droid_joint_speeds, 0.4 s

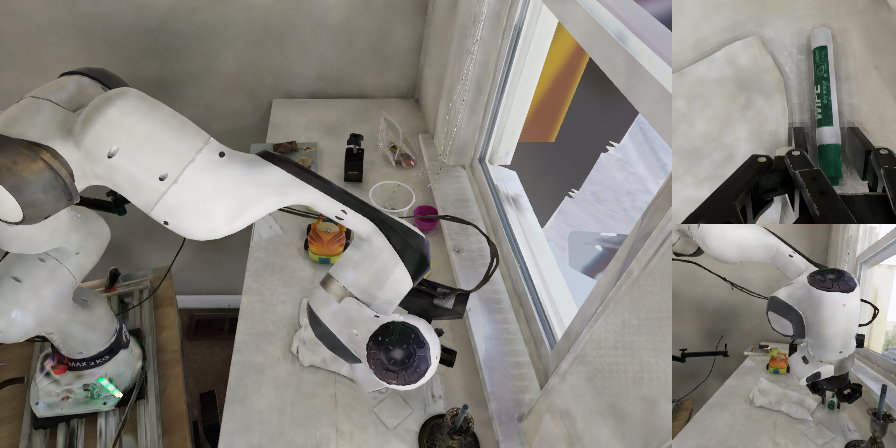R joints -34 15 0 -114 45 126 70, 572 -247 14, 38 43 -82, 75 -66 0, 36. Camera 300 -603 742, 22 67 -71, 95 -32 0

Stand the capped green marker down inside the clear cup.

[0.01, 0.00, -0.01, 0.00, 0.00, 0.00, 0.00, 0.59]
